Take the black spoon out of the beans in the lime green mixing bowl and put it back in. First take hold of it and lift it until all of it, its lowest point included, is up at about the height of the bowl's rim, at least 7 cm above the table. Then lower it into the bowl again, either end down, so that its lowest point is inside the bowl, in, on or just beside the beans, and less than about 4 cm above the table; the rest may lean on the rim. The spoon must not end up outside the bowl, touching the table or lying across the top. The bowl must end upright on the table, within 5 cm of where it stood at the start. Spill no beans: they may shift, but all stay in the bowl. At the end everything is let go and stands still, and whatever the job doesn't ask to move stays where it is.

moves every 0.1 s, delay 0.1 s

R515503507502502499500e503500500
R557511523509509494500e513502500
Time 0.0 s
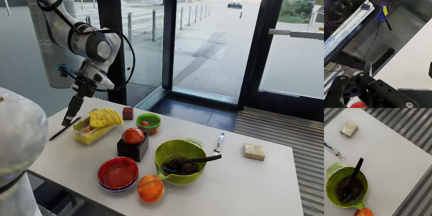C530 R420602390456575451464535587087e442466338

R620519540517517487500e526503499
R609516532514514489500e524503499
R657515525517518484500e534505497
R613511516512512488500e524505500
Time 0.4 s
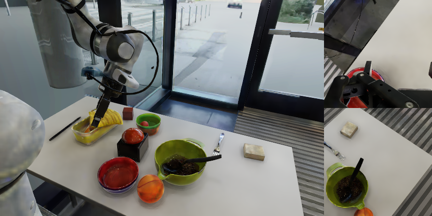C530 R448606399459586469481525595087e447466337

R660509504515516480500e532506496
R615506500510511485500e523505498
R660501478511515477500e531506492
R614499481507510483500e522505495
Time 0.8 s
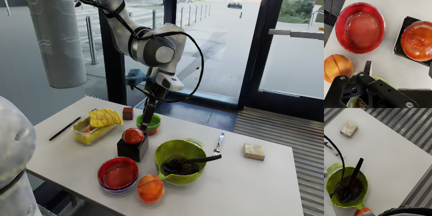C530 R490609399471595488501513599087e455467335

R643494458507512478500e527505490
R598494469505508485500e519504493
R608491456504509483500e520504491
R587491460502507485500e517504493
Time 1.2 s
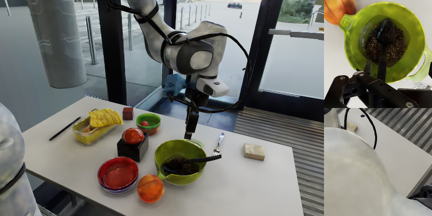C530 R528607387489599498516504599087e462468332

R561493473501504489500e512503496
R532497488500501494500
R513499500500499497500
R507500505500498497500
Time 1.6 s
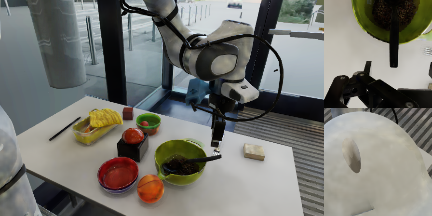C530 R545605378498600500522500598087e465468330

R507500504499498498500
R506500503
R505500503
R504500502
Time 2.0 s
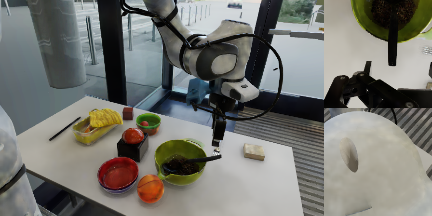C530 R546605378499600500521500598087e465468330

R502500501
hold
hold
hold
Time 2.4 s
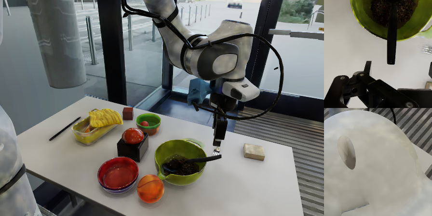C530 R546605379499600499520501598087e466469331

hold
R501514499500502500460
R502529498501503500460
R503540497501504500460
R502537497501503500475
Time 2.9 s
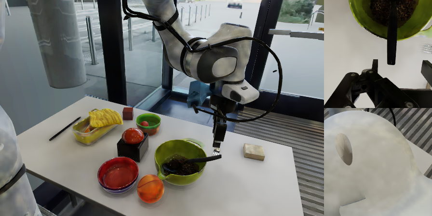C530 R547609379500600499521501598061e467470332

R500533498501503501490
R499526500502503501500
R499520502503503502500
R500517503503503502500
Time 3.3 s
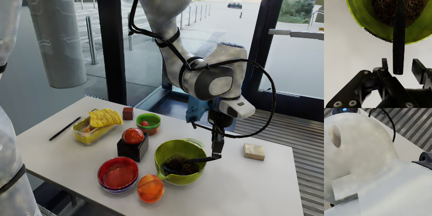C530 R547619377501600497522502598043e472475336

R501514502503503501500
R501512502503502501500
R501511502502502501500
R500510502502502502500
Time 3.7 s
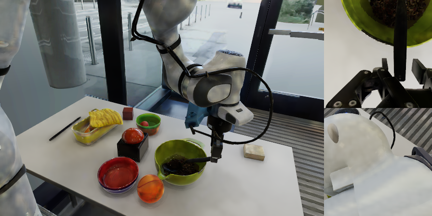C530 R547624377501600498523502597043e474477338

R500510502503502501500
R500510502503502501500
R500507502503502501500
R500504501502502502500
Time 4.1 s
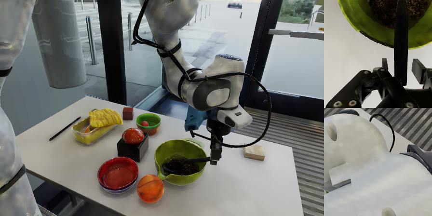C530 R547627377501600498523502597043e475478339

R500502501503502502500
R500500502503502501500
R500500501503501501500
R499500501502501501500
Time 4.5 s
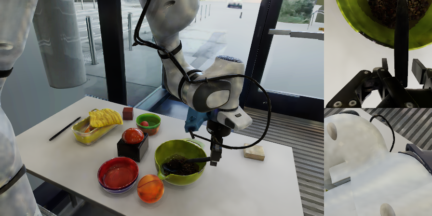C530 R548627378501600498524502597043e476479339

R499499500502500501460
R500499500501500501460
R500498500501500501460
R499498500500500501475
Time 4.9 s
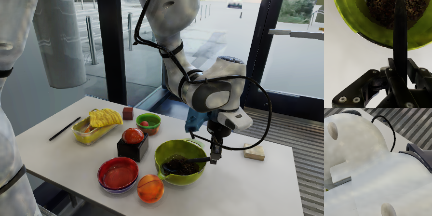C530 R548627378500600500525500597023e476479339

R499497500500500500480
R499496500500500500480
R500478500500500500480
R501460500
